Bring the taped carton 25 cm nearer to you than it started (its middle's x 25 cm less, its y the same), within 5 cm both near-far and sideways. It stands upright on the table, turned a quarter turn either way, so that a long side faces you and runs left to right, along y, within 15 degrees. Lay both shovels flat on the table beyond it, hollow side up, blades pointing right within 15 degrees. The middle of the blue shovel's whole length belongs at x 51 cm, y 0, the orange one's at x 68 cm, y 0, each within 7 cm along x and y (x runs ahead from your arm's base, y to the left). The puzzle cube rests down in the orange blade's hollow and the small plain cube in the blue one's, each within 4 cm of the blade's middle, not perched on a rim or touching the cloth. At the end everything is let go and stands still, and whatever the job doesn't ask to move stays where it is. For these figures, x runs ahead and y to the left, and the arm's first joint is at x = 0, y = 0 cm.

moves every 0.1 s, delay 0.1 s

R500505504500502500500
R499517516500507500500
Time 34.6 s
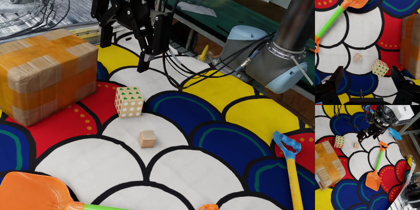C538 R498559350499600499577500436089

R499536533500515500500
R502555551500523500500
R507572566500530500500
R514584576500534500500
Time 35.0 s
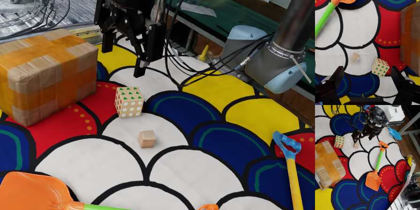C538 R498566357500600499570500428089

R520587578500535500500
R524580571500532500500
R522564556500525500500
R517543538500517500500
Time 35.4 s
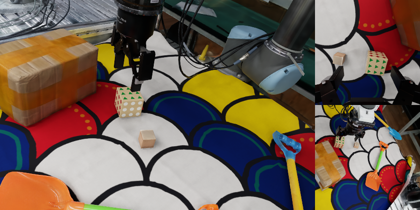C538 R502586374500600500547500412089

R511525523500510500500
R506513512500505500500
R503506506
R501502503
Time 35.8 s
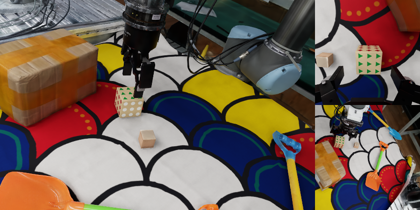C538 R505594381500600500537500407089

hold
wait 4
R500506500
R500512499
R500518500
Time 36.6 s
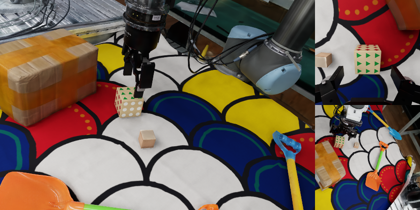C538 R505595382499600500536500407089

R500522500
R501523500
R501522500
R501520500
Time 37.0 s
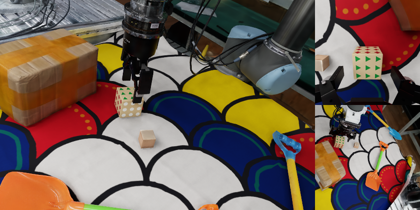C538 R505599382499600500536500407089

R501518500
R500516500
R500512499
R500509499500500499460
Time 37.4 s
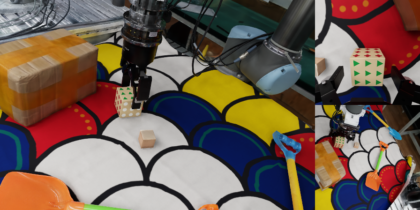C538 R505604382499600500536500407089

R500505500500500499460
R501503500500500500460
R501502500
R501502499500500500460
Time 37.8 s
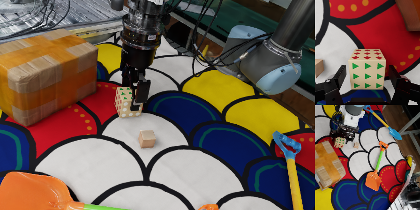C538 R505605382500600500536500407073

R500501499500500500460
R500500499500500500460
R500500499500500500460
R501500500500500500460
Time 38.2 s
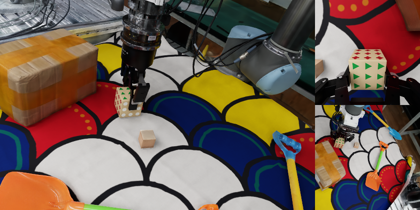C538 R505605382499600500536500407057

R501500500
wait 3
R501494500
R500488500
R500483500
R498477499
R498475499
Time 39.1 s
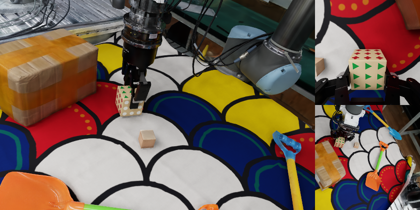C538 R505603382500600500536500407057

R499480499
R499485499
R499491499
R499494499
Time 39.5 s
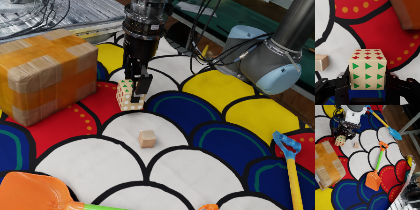C538 R505599382500600500536500407057

R499496500
R499497500
R499498500
hold
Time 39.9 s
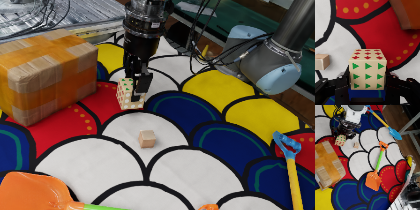C538 R505598382500600500536500407057

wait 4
R496499497501501500490
R487496487501503502490
R475492471503505505490
R461488451503508509490
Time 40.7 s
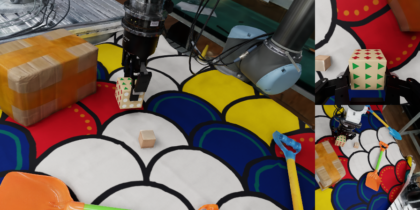C538 R504597381499600500535500406057

R450484428503511512490
R443482406502514516490
R442481385500516518490
R457486406500513515490
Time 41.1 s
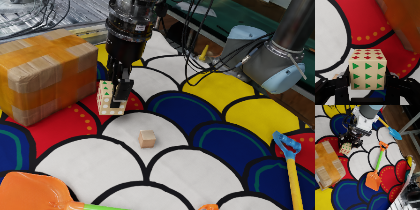C538 R493594366490599503527506404057

R463487395498514516490
R471489387496514516490
R477490377494515517490
R485492376492515516490
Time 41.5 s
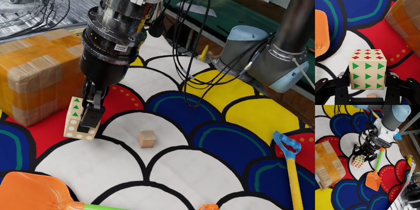C538 R483590340477597504515507401057

R492495388492513514490
R498497412493510511490
R501499441495506507490
R502500465497503504490
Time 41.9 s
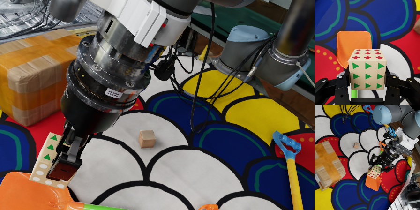C538 R480588314466594501503502400057

R501501482498502502490
R501501491
R501501496
R501501498
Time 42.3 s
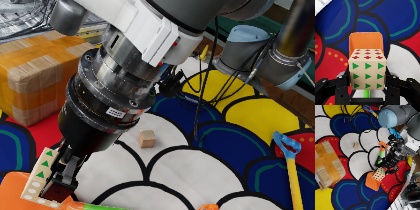C538 R480588308463593499501500400057

hold
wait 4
R497506501
R495511501
R493517501
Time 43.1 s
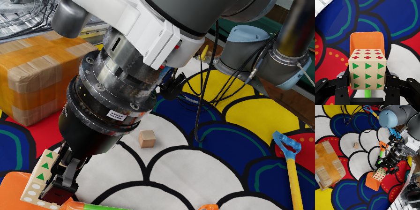C538 R480588307463593499500499400057

R492521501
R491523501
R491524501
R491524501
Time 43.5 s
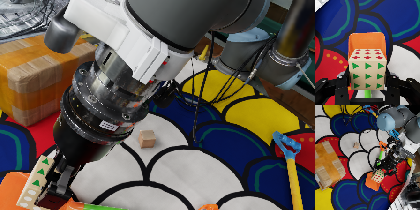C538 R478593307463593499501500400057

R492523501
R492521501
R493519501
R495514501
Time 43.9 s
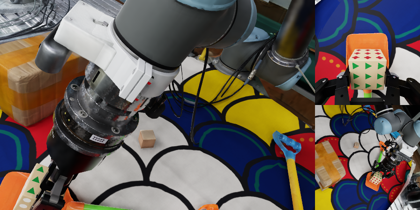C538 R476598307463593499501500400057

R497510501
R499506501500500500521
R499504501500500500521
R500502501500500500521
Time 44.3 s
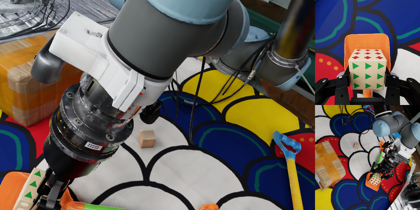C538 R475601307463593499501500400057

R500501501500500500521
R500500500500500500521
R500499500500500500508
hold
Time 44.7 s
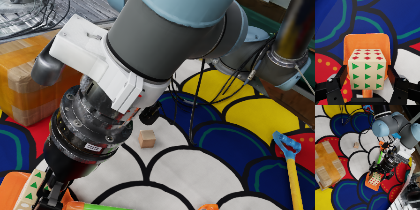C538 R475601307463593499501500400078

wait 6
R502494500
R505488500
R505489500
R506485500500500500510
R507483500500500500510
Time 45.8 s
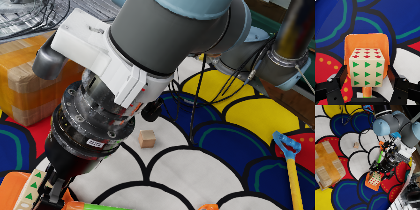C538 R476599307463593499500500400078

R508481500500500500510
R509479500500500500510
R509478500500500500507
R509477500
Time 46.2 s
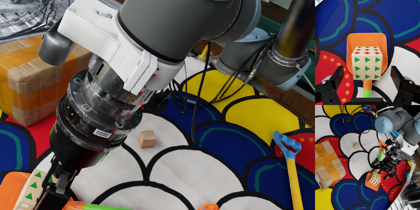C538 R478595307463593499500499400088

R509477500
R509479500
R509479500
R509479500
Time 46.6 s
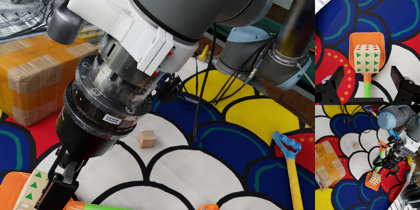C538 R480589307463593499500499400088

R509478500
R509478500
R509477500
R510477500
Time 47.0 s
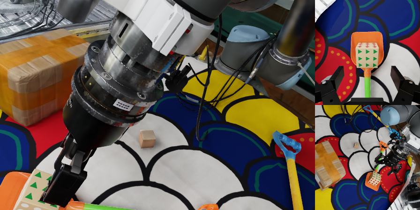C538 R482584307463593499500499400088

R510477500
R509479500
R506485500
R504490500
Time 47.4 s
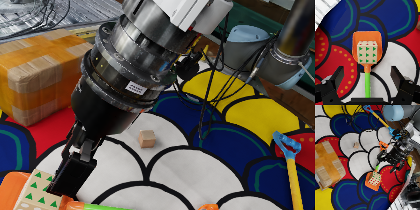C538 R484579307463593499500499400088

R502495500
R501497500
hold
hold
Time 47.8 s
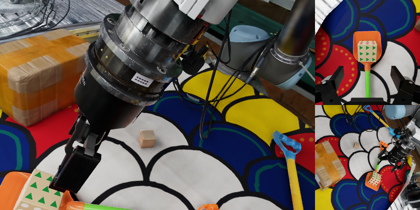C538 R485577307463593499500499400088

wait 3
R494501504501499499500
R479502514503499497500
R457502531505497493500
R433502553506496488500
